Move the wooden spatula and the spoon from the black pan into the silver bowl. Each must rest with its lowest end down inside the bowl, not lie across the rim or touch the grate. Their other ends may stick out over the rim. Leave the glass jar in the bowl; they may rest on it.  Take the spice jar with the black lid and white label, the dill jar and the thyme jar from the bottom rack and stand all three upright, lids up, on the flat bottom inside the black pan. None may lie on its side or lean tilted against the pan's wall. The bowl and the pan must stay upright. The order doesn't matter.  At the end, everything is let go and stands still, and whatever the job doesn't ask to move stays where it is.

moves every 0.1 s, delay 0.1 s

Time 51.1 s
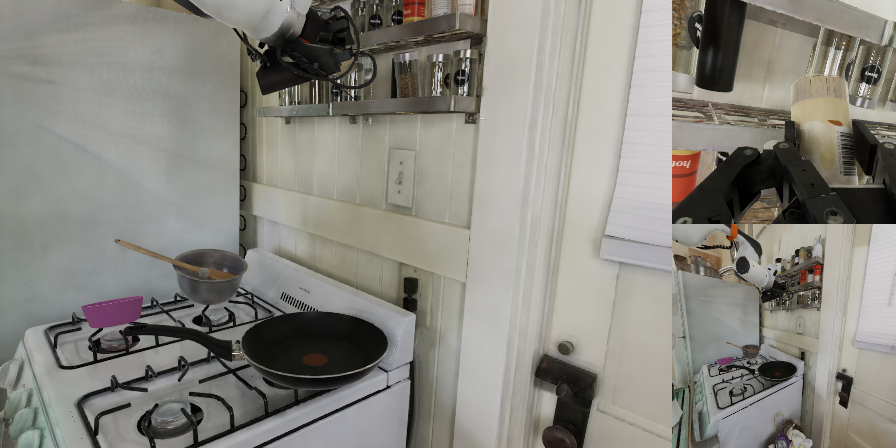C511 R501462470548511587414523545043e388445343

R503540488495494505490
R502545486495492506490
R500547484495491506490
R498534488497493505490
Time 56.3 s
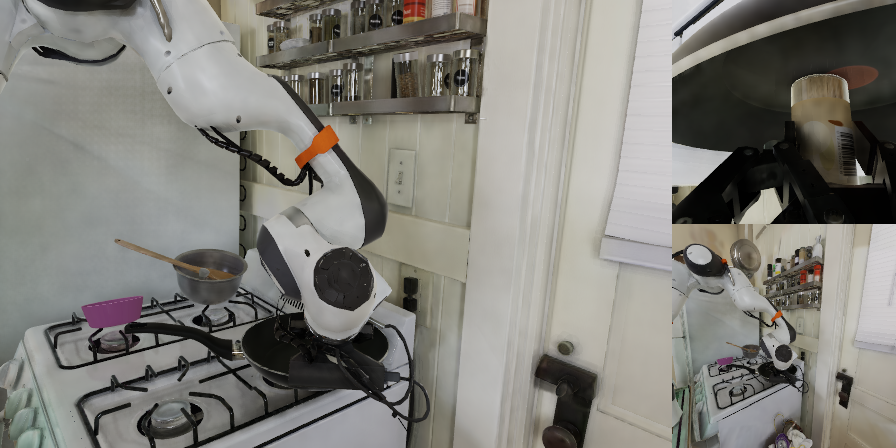C511 R500591442496559581400495498043e423463392

R515498504503500495490
R515498504503500495490
R512499503502500496490
R508500502501500497490
R504500502
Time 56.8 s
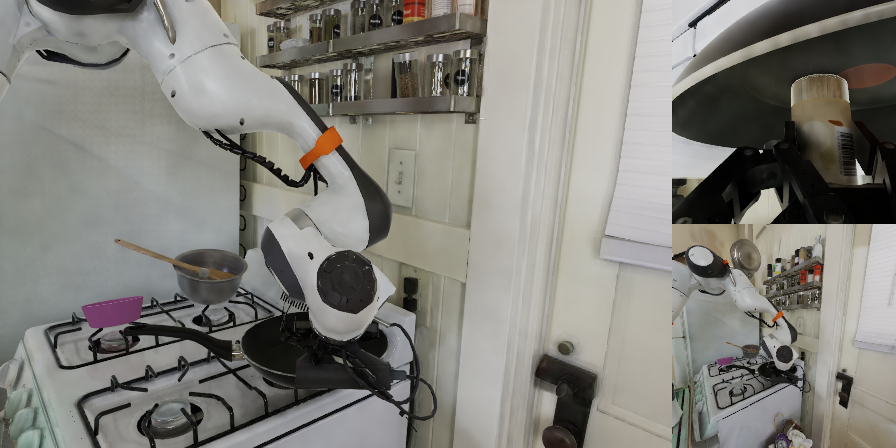C511 R504590443498557582400499498043e424464392

hold
hold
hold
hold
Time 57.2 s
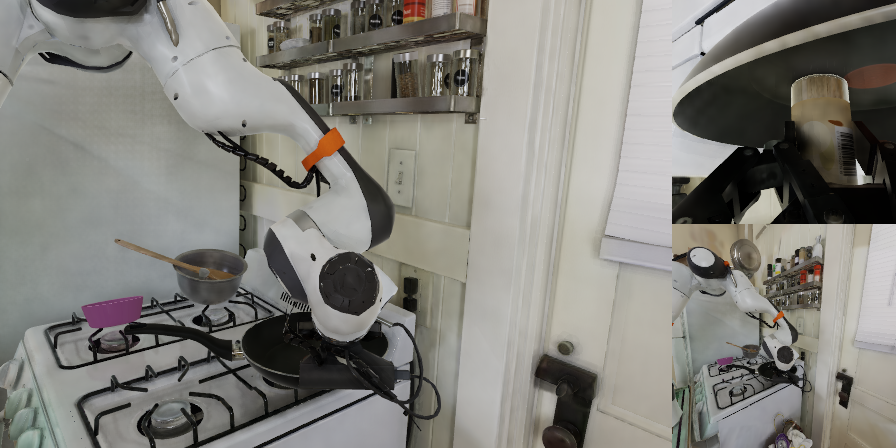C511 R504591443498557582400500498043e425464393

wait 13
R499500499
R499500499500500500514
R499500499500500500513
R499500499500500500513
R499500499500500500508
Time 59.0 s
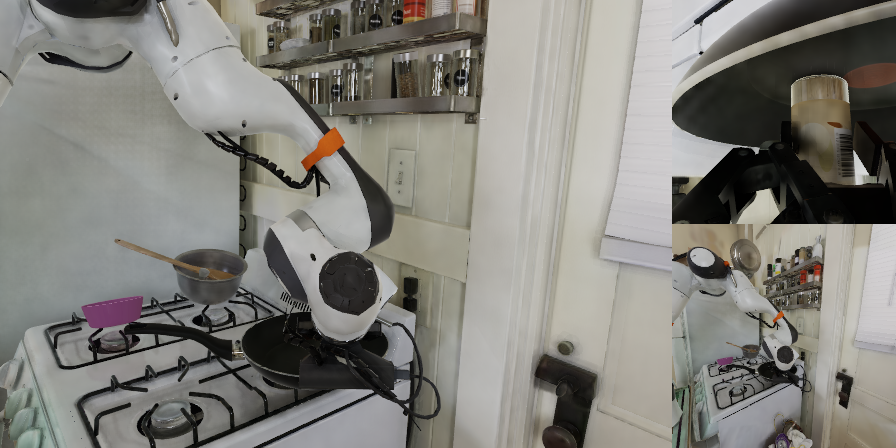C511 R504591443498557582400500498052e424464393

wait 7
R501495491
R501489483
R501477471
R499466462
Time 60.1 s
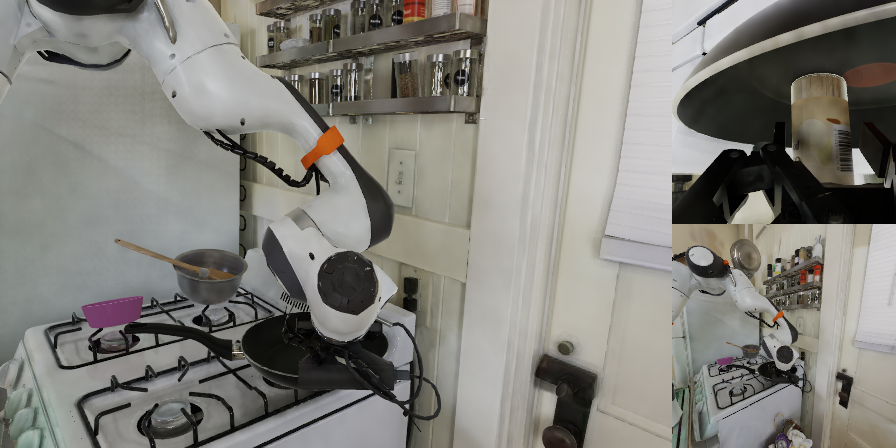C511 R505589441499557582400500499056e424463391

R498449463
R497435467
R495423478502501503500
R493417486502502503500
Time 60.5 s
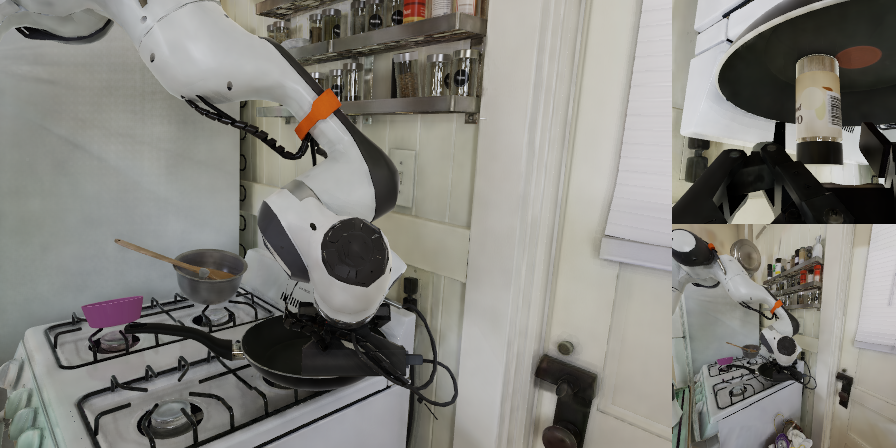C511 R506577430499558581400502498056e419456382

R489417500501504503500
R487419509500506502500
R484422520500508502500
R483424525500509502500
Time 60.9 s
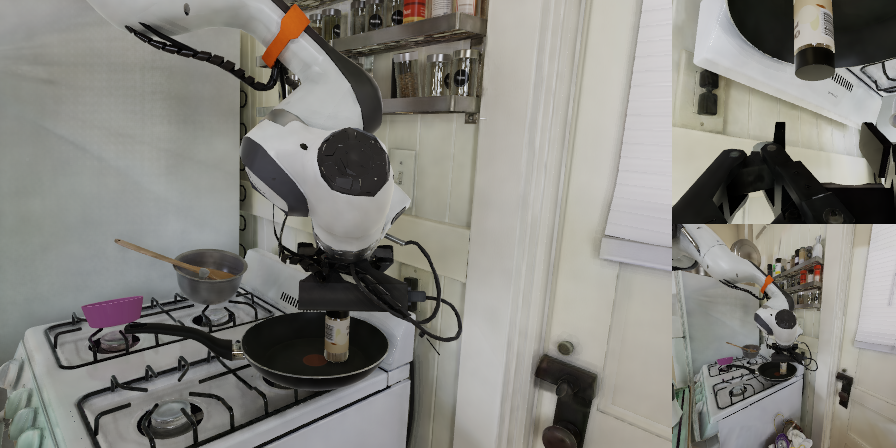C511 R505553430501557582400501501056e406448365

R483425528500510502500
R485426529499511501500
R488427530499511501500
R491428531499511501500
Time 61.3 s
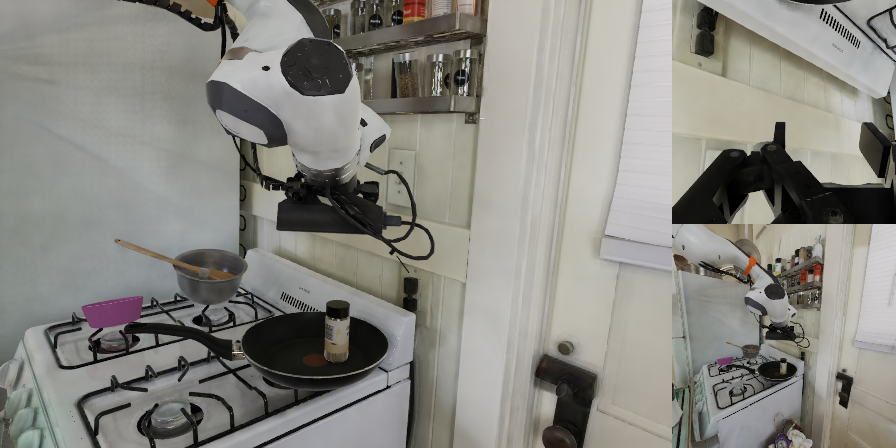C511 R501530439508556582400501510056e394445348

R495431532499511501500
R499433532499511501500
R505433534498511501500
R509434536498512502500
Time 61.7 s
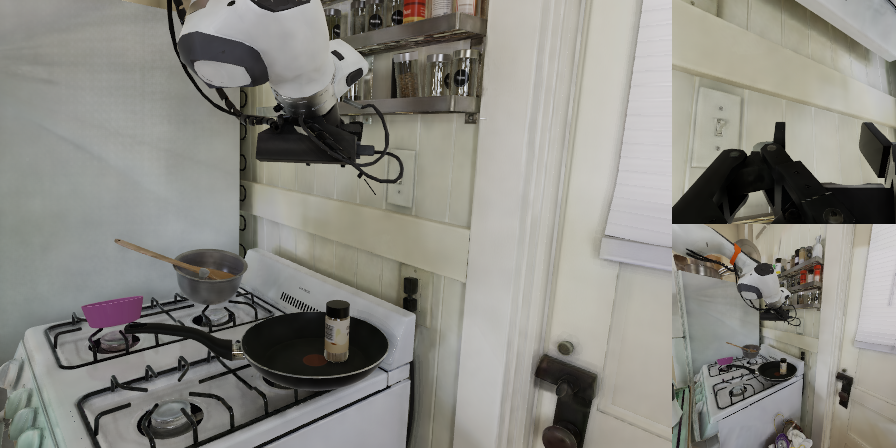C511 R497509450516556582402501518056e387446341

R513435538498512502500
R514436540498512502500
R517437542497512502500
R520439544497512502500
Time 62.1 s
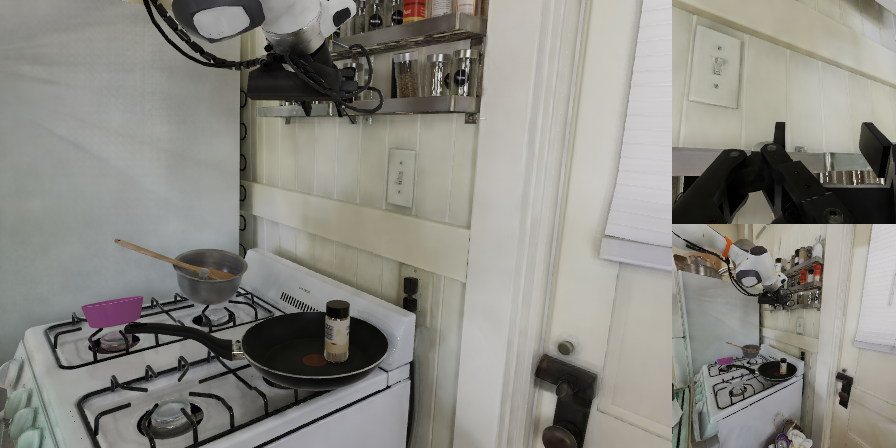C511 R495487460523555580404500527056e384445343

R523440547497512502500
R524442550497512502500
R523463538497509502500
R521483526497506503500
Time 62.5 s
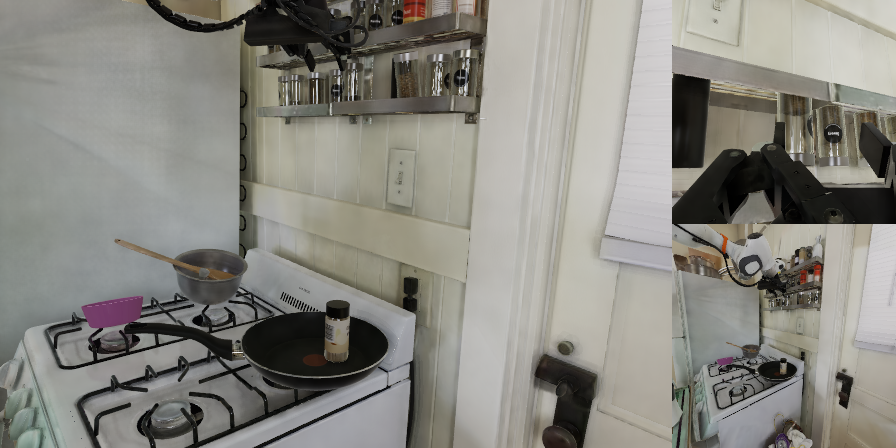C511 R496467472531555577407501536056e384444349

R520499514497504503500
R518505508497503503500
R514505506497502503500
R511504507497502503500
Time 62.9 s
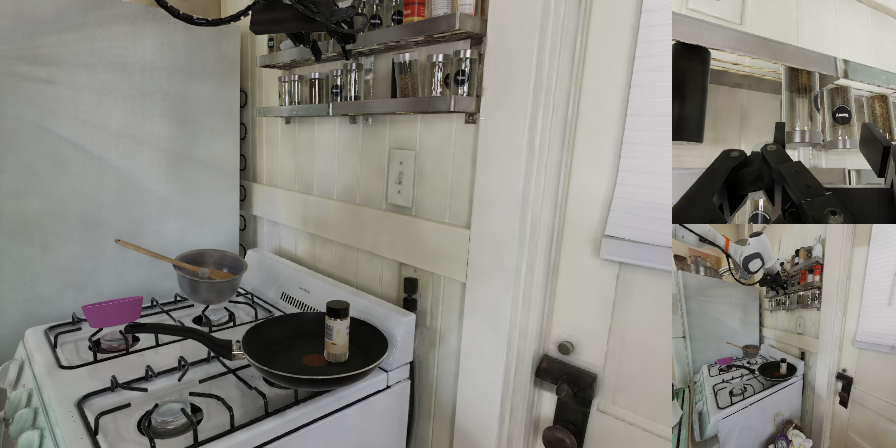C511 R499464475533555576408501539056e386444353

R509503507498501502500
R507502506
R504501504
hold
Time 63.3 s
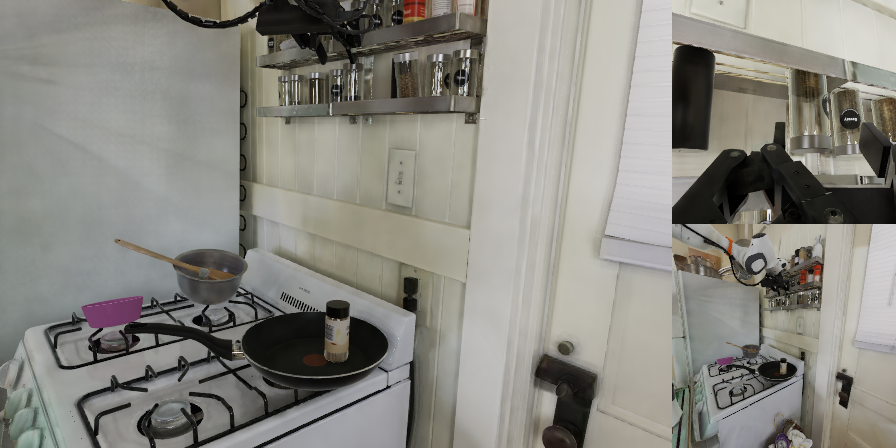C511 R501465477533558575408500540056e388444356

R499499499
R497499498
R497499498
R497500498
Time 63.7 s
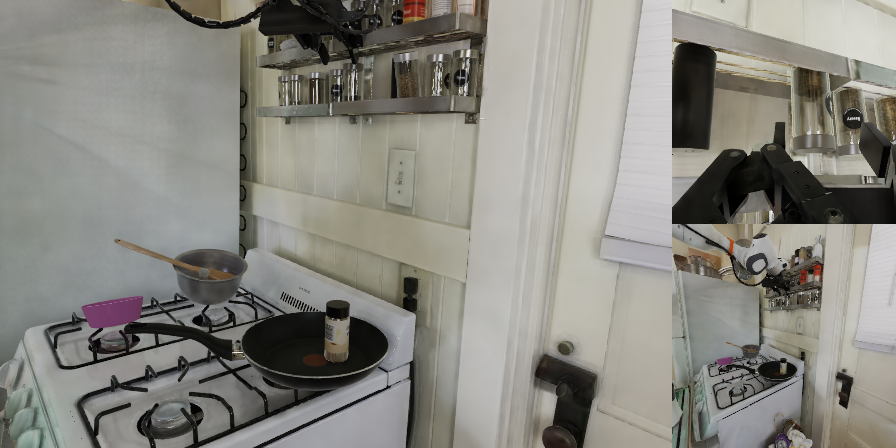C511 R502465477533558575408500540056e389444357

R497500498
R497500498
R497500498
R497500498
R497501498
R498502498
R498502499
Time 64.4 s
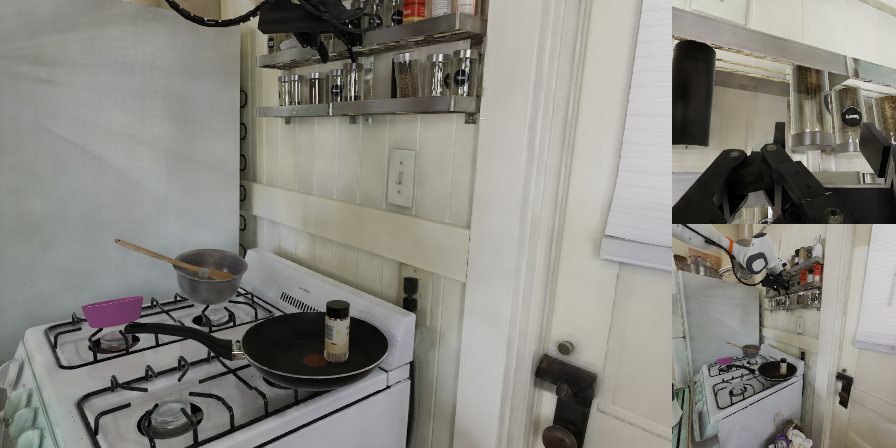C511 R502464477533558575408500540056e388444356

R499503499
R499502499
hold
hold
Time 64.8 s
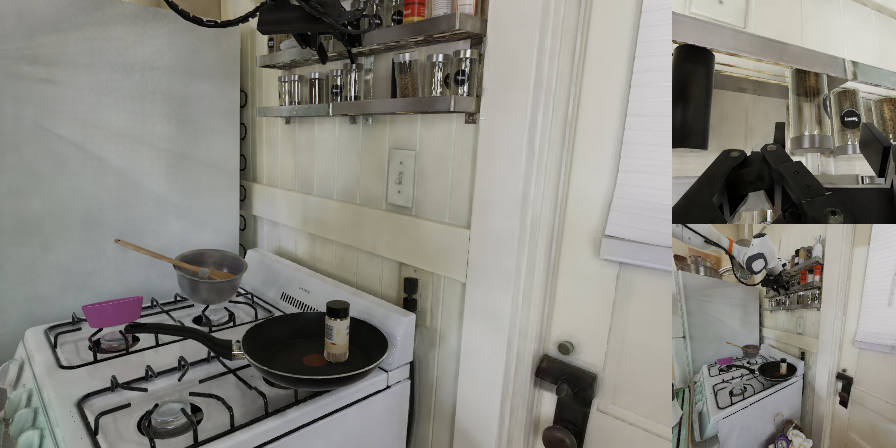C511 R501465477533558575408500540056e388444356

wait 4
R504504507
R507508514
R512513524
R518518533
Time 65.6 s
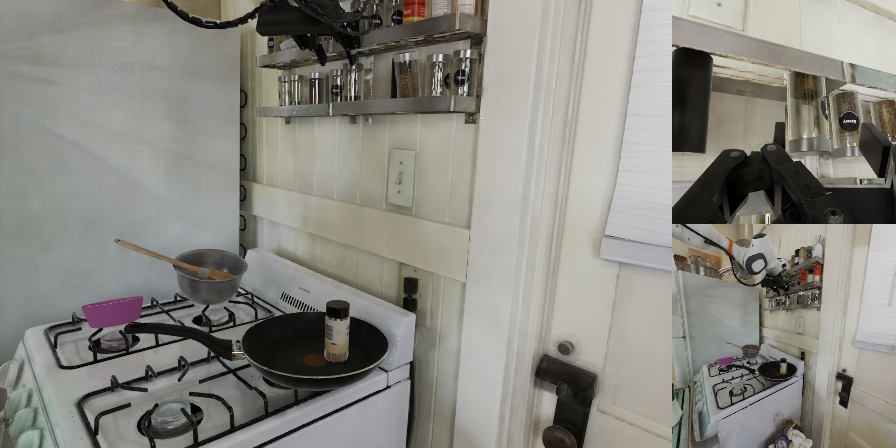C511 R501466477532558575408500540056e388444357

R521519538
R523517541
R523514539
R522511536502500498500
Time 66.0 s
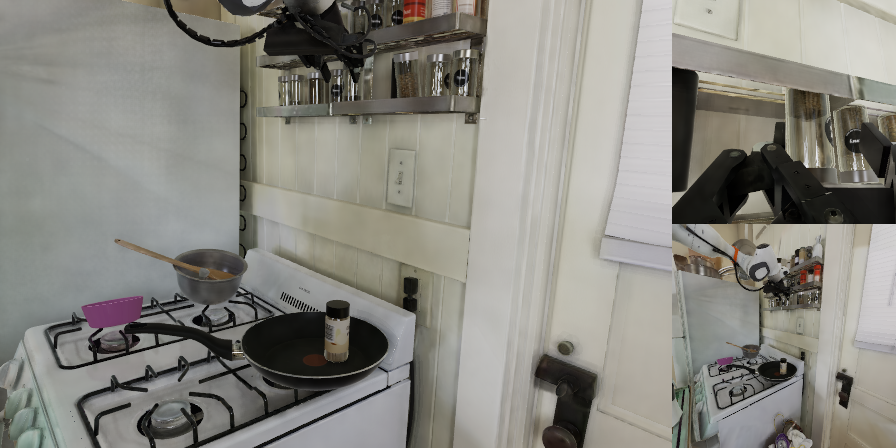C511 R504473484532560574409499540056e392444362

R520507531502500498500
R518504528502500497500
R514500522502500497500
R511497517502499498500
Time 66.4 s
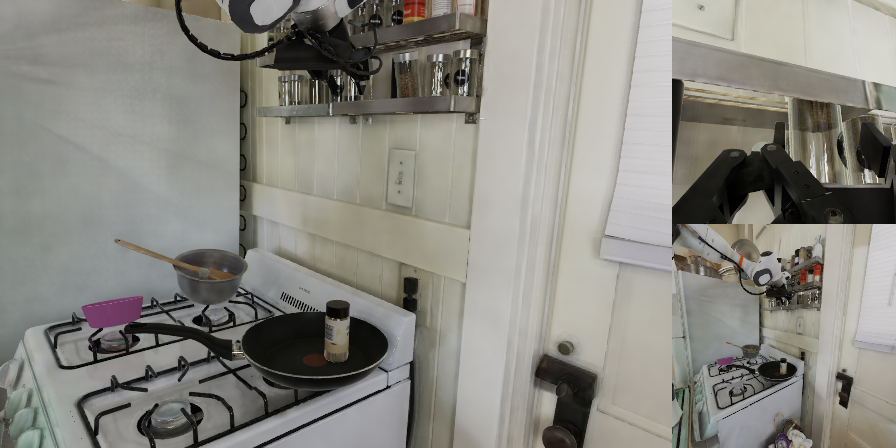C511 R507478490532560573409499541056e396445367

R509495513502499498500
R509494511503499498500
R508495510502499498500
R508496510
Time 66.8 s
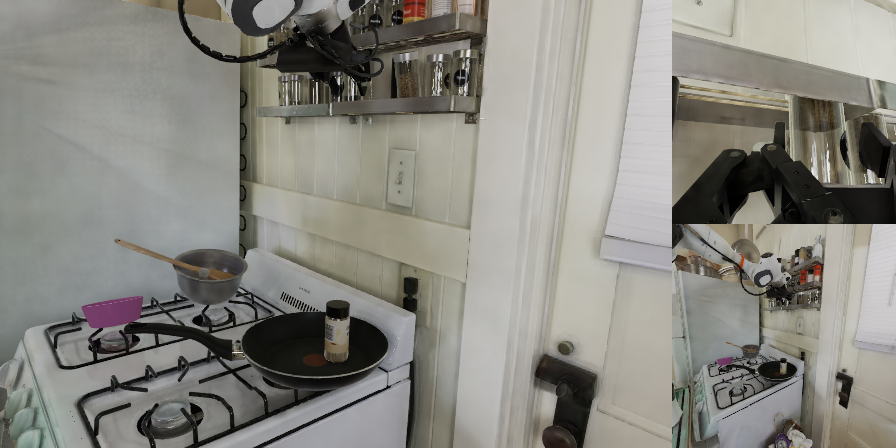C511 R507478492533559574409499541056e397446369

R508497509501500498460
R506498507501500499460
R504499504501500499460
R502499501501500500460
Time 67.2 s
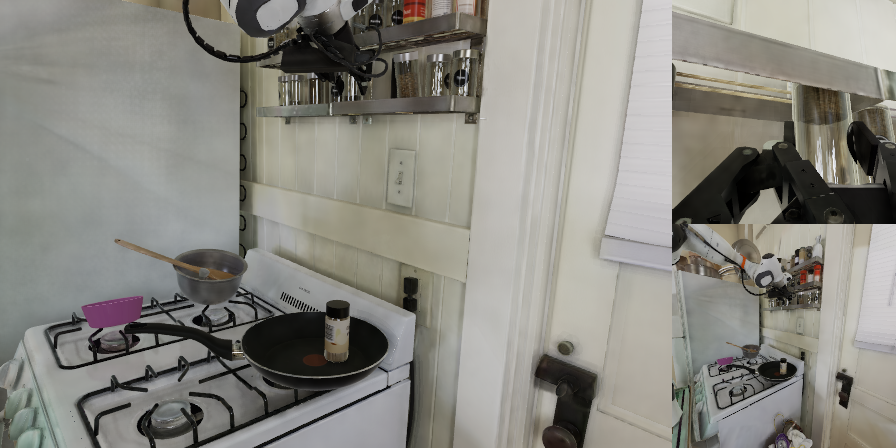C511 R509477494533558575409500540043e398446371

R500500499500500500460
R499500498500500500460
R499500498500500500460
R499500498
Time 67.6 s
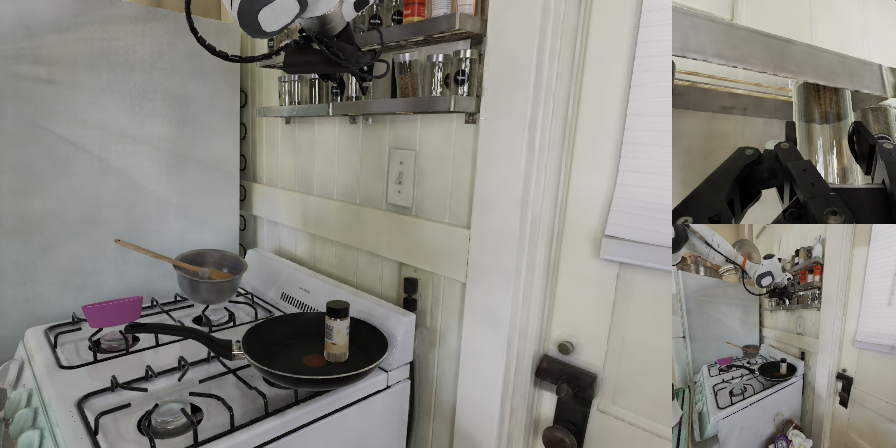C511 R510477494533557575409500540042e399446371

R499500498
R498500499
R498500499
R498499499502499497490
R497498498504497495490
R497496497507495491490
R495496495509494488490
R494495493510495486490
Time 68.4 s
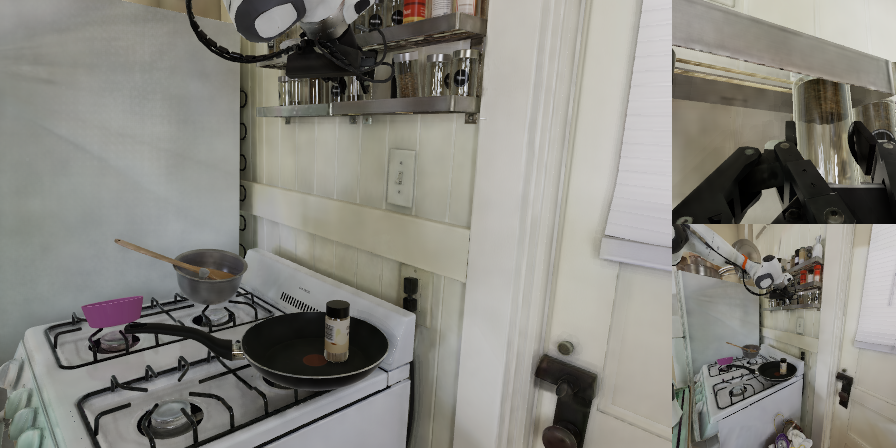C511 R510476495534551579407503537042e398446371

R491495491511496485490
R489494490511497484490
R488494490511498484490
R488494490511499484490
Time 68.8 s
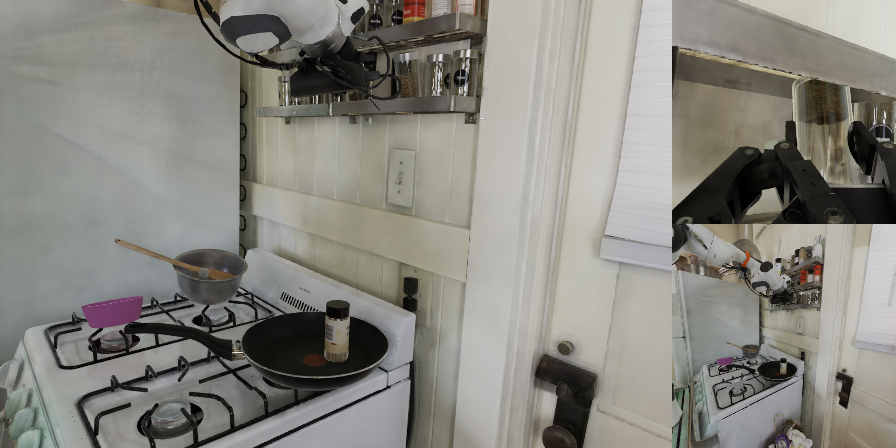C511 R510475495537535586407513535042e397446370

R488494490511499484490
R488494489511499484490
R488494489511499483490
R487492489511499484490
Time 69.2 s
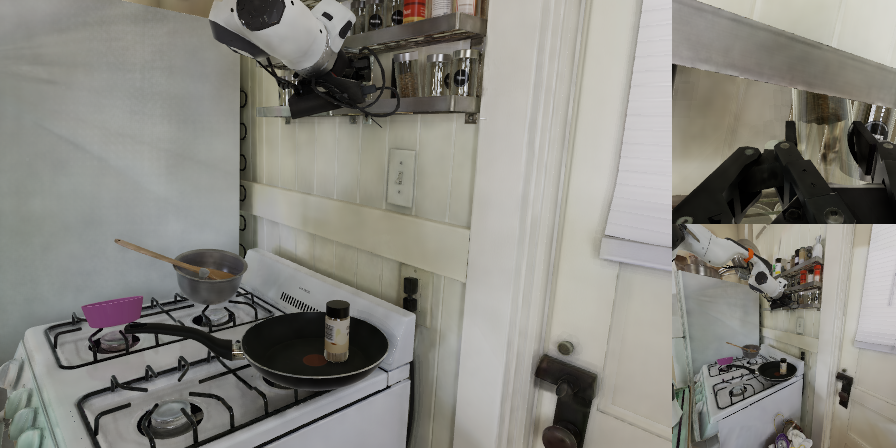C511 R509475494542519589410523538042e396446369

R486491489511498485490
R485487488508498490490
R484482487505498493490
R477472482503497497490
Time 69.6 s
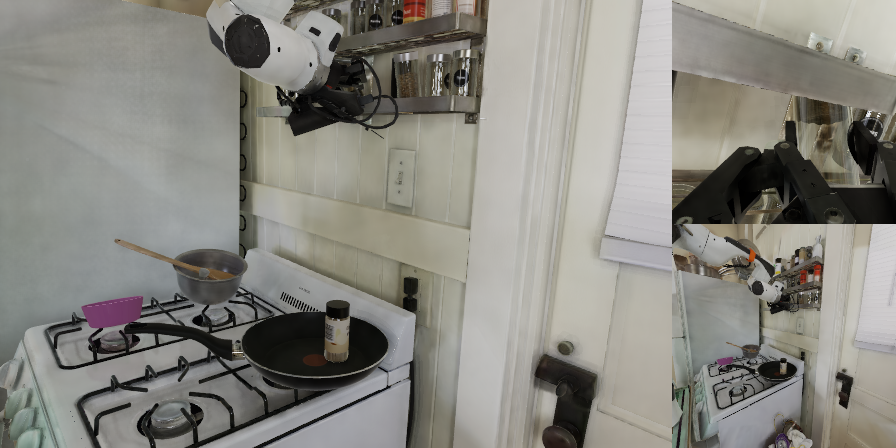C511 R508475492544506589414531541042e395445366

R471464477502497500490
R467468476500497502490
R467476477498498504490
R470484481498498505490
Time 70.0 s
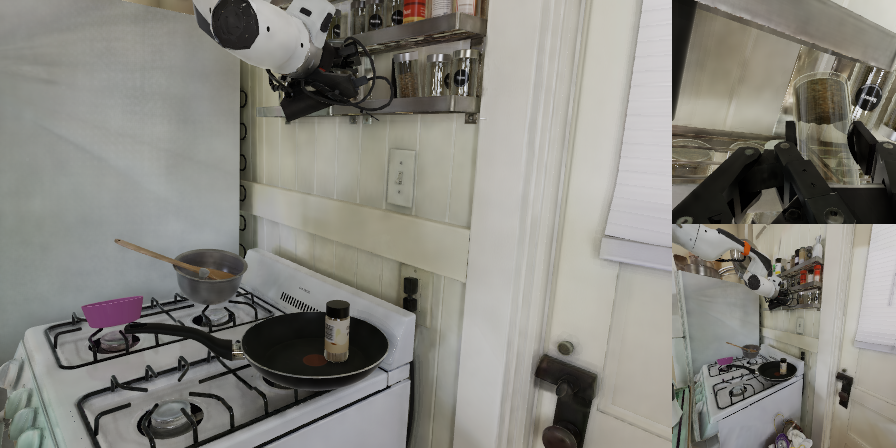C511 R503467487544505590414532540042e391444360

R474490485498498505490
R479493488498498504490
R482495490498498504490
R483495491498498504490
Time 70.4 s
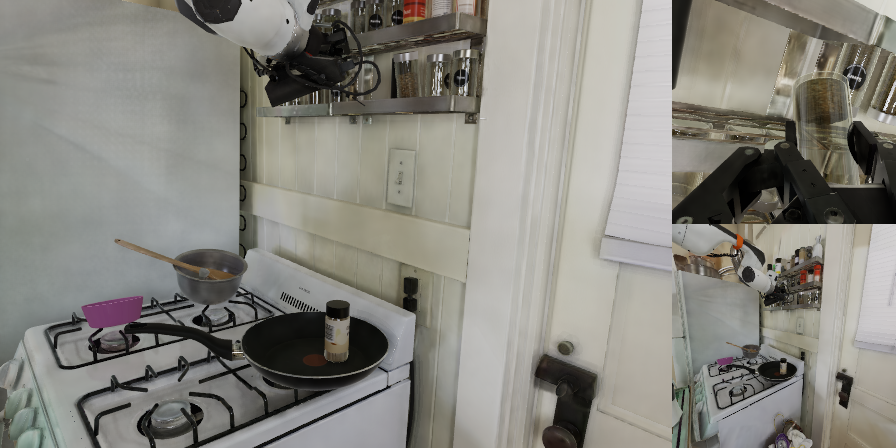C511 R498464484543508590413530539042e388444355

R483494491498499504490
R483493491499499504490
R484493492499499503490
R487494493e488500491
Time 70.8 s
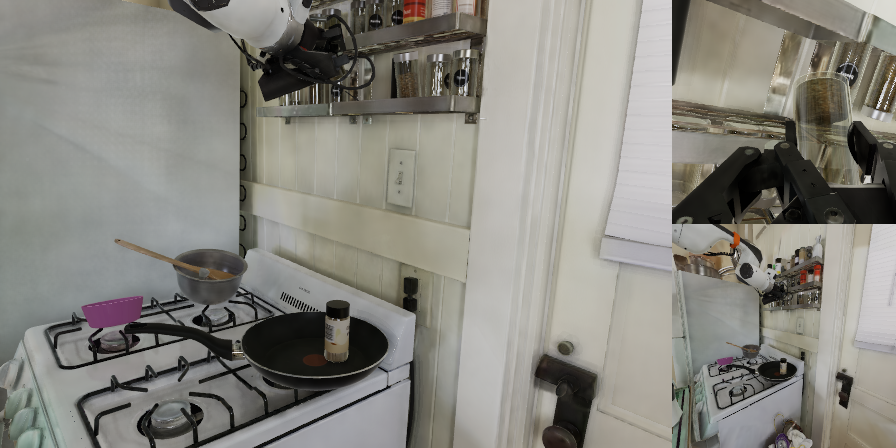C511 R496463482543511590412529539042e386444353

R489496495e489500494
R491497496
R493497496
R493497496
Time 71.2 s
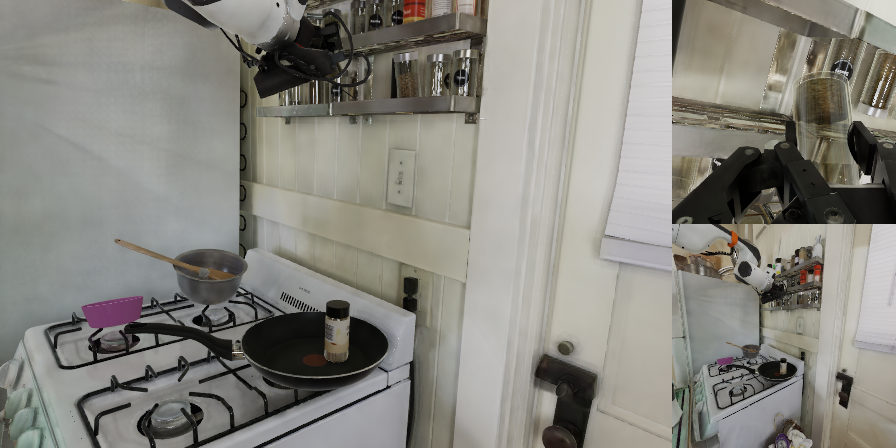C511 R495463482543512590412528538042e385444352

R494497496
R495497497
R497498498
hold
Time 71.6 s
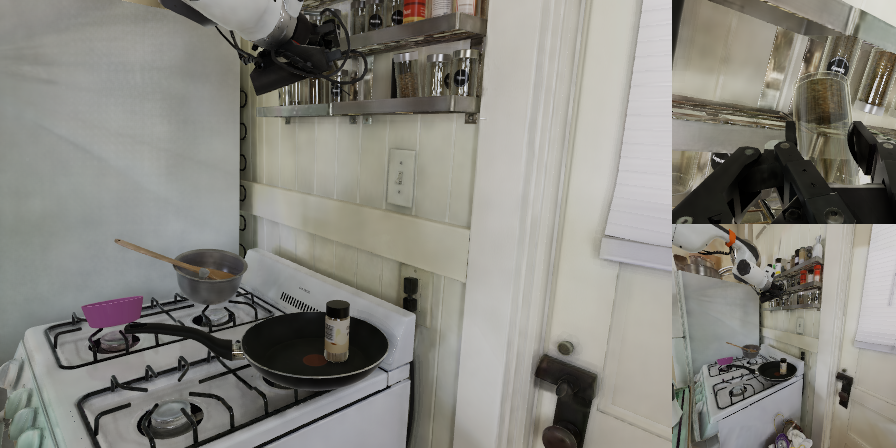C511 R493462480542512590412528538042e384444351

hold
hold
R501501502
R501500502
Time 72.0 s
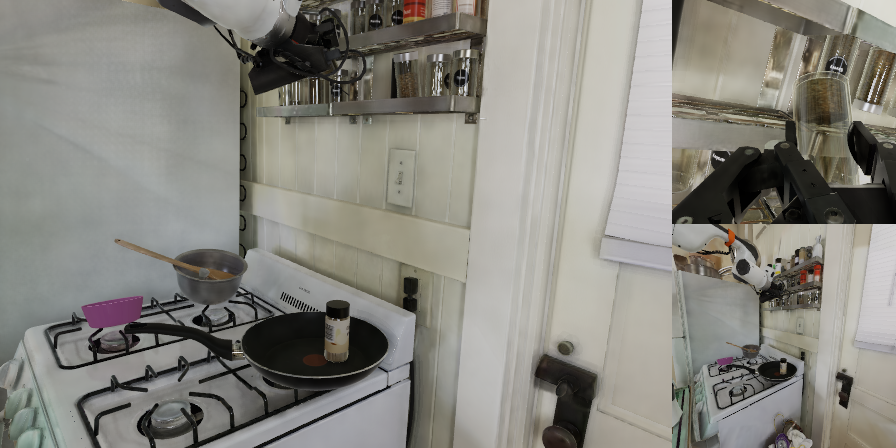C511 R493462480542512590412527538042e383444351

hold
hold
R500514495498498501490
R499527490496497503490
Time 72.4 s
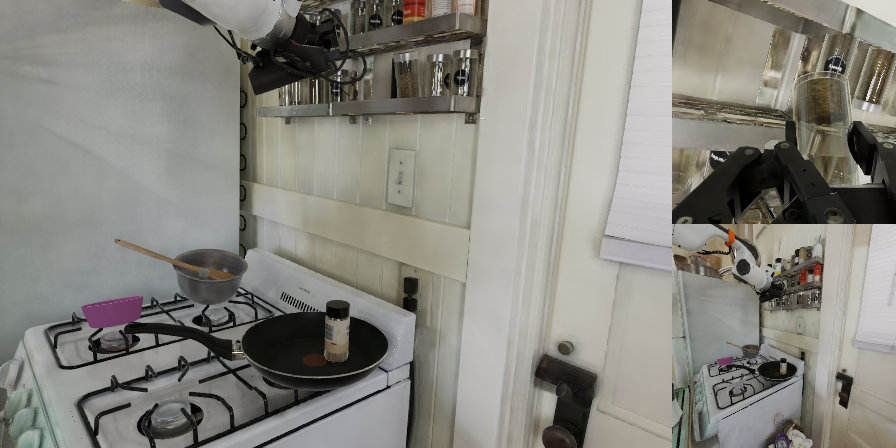C511 R493462480542512590411527537042e383444350

R497540484495496505490
R495544480494495506490
R493545477494494506490
R492532480496496505490
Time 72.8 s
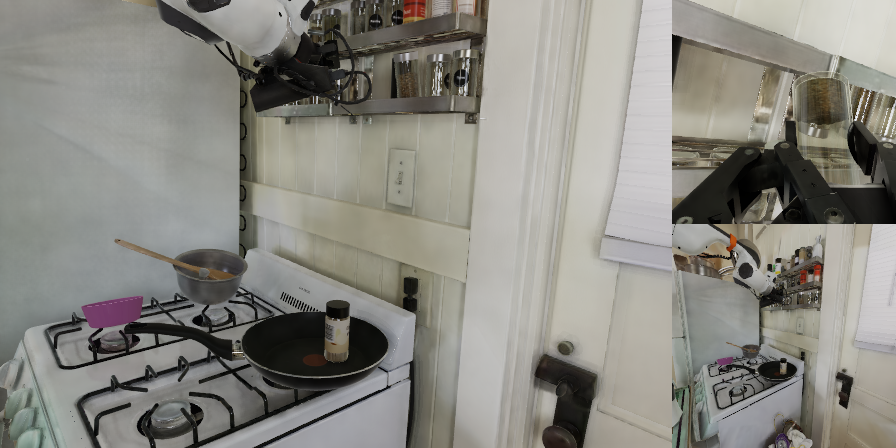C511 R493474477537520591409526532042e383444350

R491531480497496505490
R490533480496495505490
R491538478495495505490
R493530481496496504490
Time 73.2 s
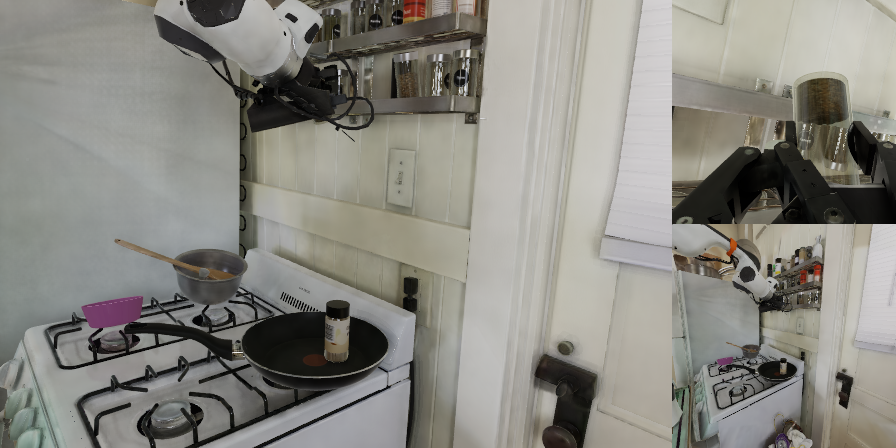C511 R492485472532527591406522526042e383445347

R493531481496496504490
R493532481496496505490
R493536479496495505490
R494528482497496504490
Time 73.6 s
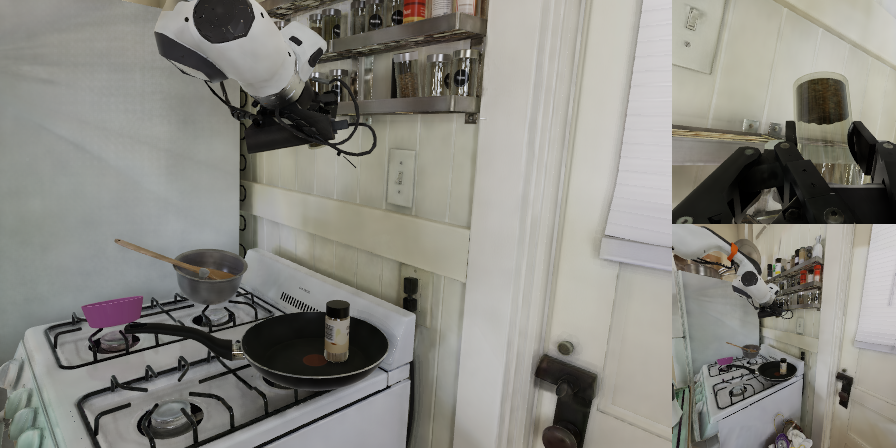C511 R490497467526533591404519520042e382445346

R495529482496496504490
R495531482496496504490
R495536481495496505490
R497529484496497504490
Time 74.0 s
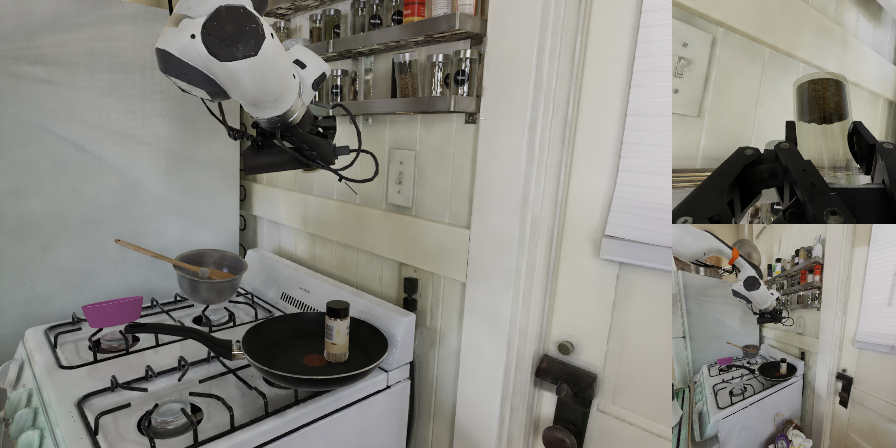C511 R488508462520539590402515514042e383445345

R498531484496497504490
R499533484495496505490
R499539483495496505490
R501532486496497504490
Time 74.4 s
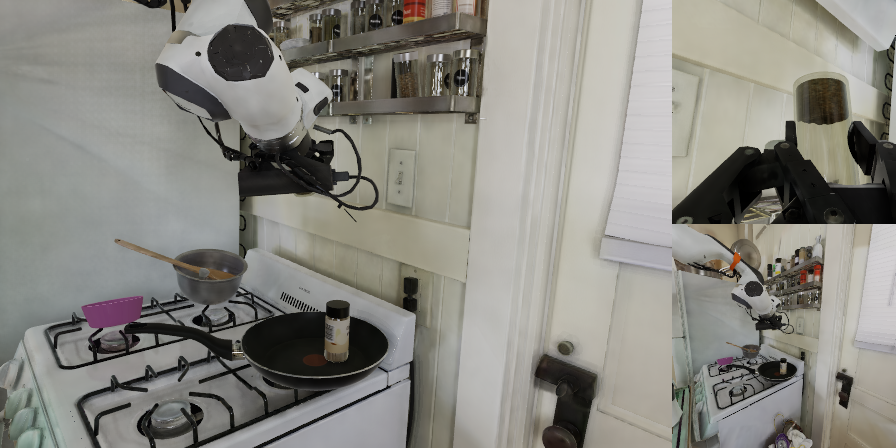C511 R486519456513545588401511509042e384445345

R502533486496497504490
R501535486495496503490
R502540485495496503490
R503533487496497502490
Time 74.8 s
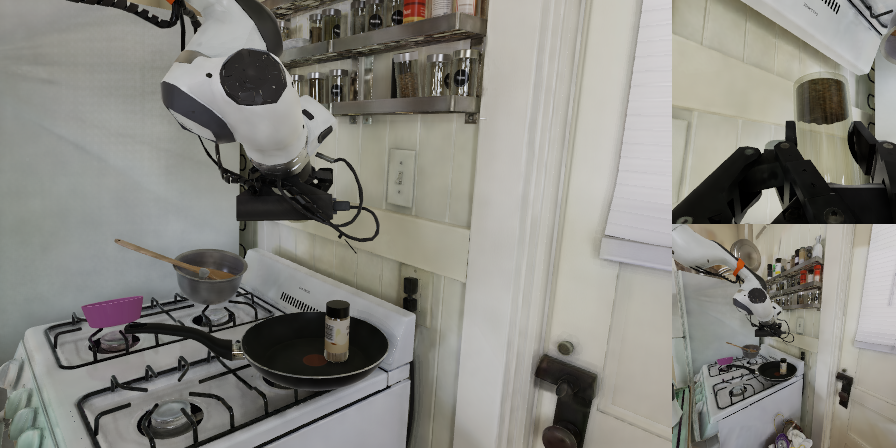C511 R484530452507550586400505505042e386444348

R504535489496497501490
R504537490497496500490
R504542489497496500490
R505535491497497499490
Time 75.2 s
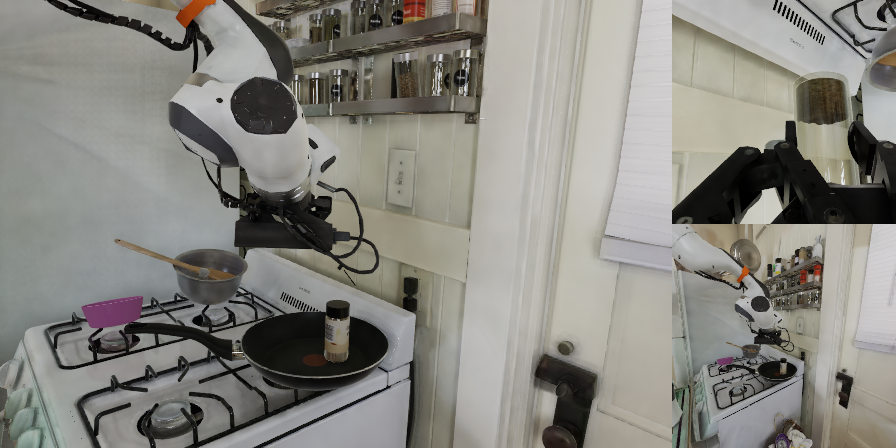C511 R483541448502554584400500502042e390444351

R507537493498498498490
R507538496499498498490
R507542496
R509535497500499498490
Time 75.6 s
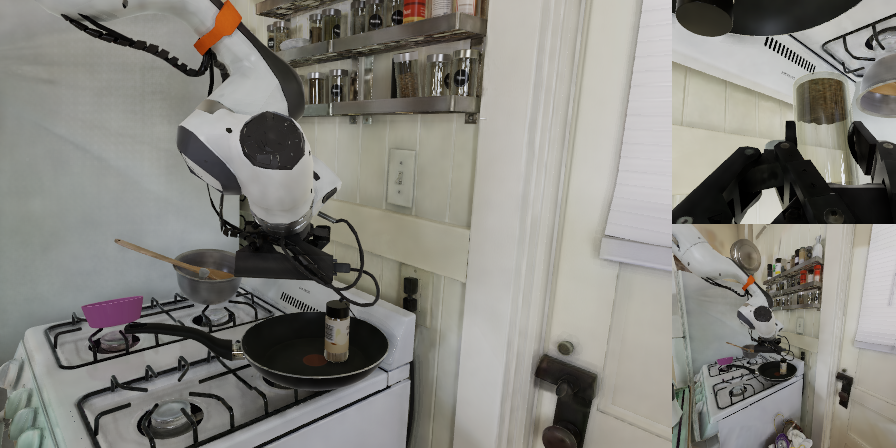C511 R482553446498557582400498499042e395445357

R510538499
R511539501501500497490
R513543502502500496490
R514536502501500496490
